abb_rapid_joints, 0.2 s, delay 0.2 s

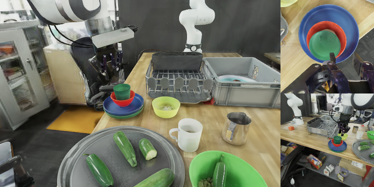R joints 6 22 14 -120 -12 147 -58, 578 203 174, 11 0 -99, -99 8 -11, 36. Camera 291 -353 408, 54 70 -46, 77 -63 -5
MoveAbsJ [5.6,21.6,14.3,-120.0,-11.6,147.2,-58.3], vmax, fine, tool0;
g_MoveTo 35.7;

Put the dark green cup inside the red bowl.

Stop;
